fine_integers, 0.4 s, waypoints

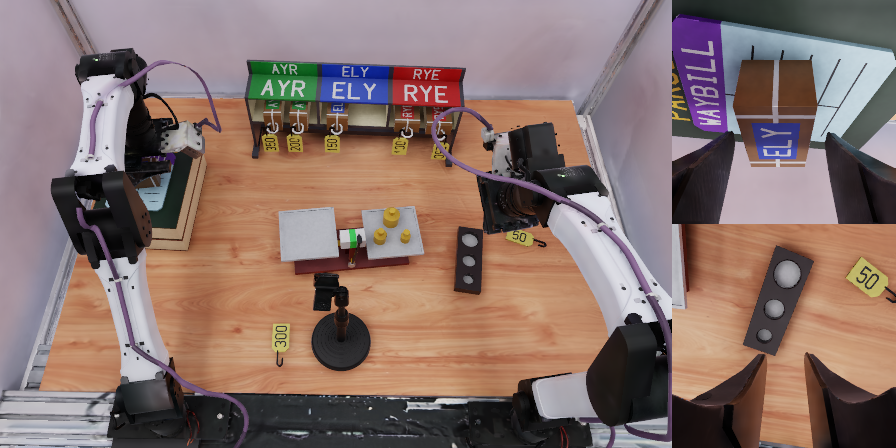R 309 -253 168, 47 10 -88, 22 -98 1, 30. L 435 419 141, -1 5 -100, -99 -13 0, 65. Camera -164 16 965, 50 1 -86, 2 -100 0
30904,-25326,16773,-29790,-3318,-7687,2959,43529,41916,14057,-23419,20508,580,6533

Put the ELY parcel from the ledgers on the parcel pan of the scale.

30898,-25326,16781,-29790,-3328,-7689,2978,43730,41894,12920,-23484,20566,588,6570
